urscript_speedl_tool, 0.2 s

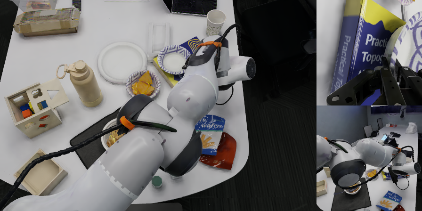R 117 1016 685, -56 68 46, -53 -73 43, 11. Camera 1087, 0 90 45, 100 0 0

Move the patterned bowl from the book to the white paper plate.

speedl(in_tool([0.013, 0.118, -0.058, 0.02, 0.04, -0.03]), a=5)
rq_move(223)
